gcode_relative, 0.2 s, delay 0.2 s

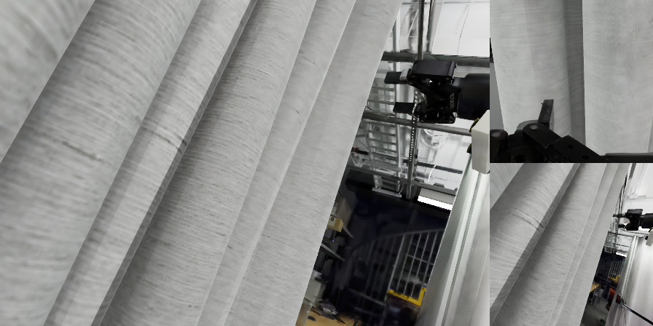R 436 -60 817, 100 1 -2, -1 100 2, 88. Camera 231 461 470, 65 -73 20, -74 -54 41

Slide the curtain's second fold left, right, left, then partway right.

G91 G1 X0.4 Y0.3 Z0.2
